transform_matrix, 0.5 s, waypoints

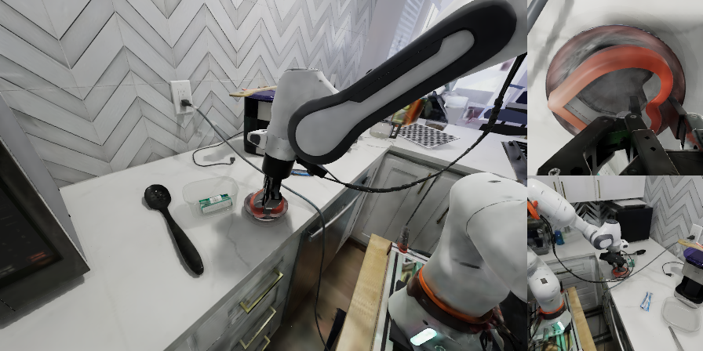R 430 76 47, 11 9 -99, -66 75 0, 29. Camera 209 431 408, 47 -70 -53, -81 -59 6
matrix: -0.746 -0.657 0.105 0.430 -0.651 0.754 0.088 0.076 -0.137 -0.003 -0.991 0.047; gripper: 0.029

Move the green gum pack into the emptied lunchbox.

matrix: -0.727 -0.680 0.094 0.436 -0.675 0.733 0.081 0.078 -0.124 -0.004 -0.992 0.083
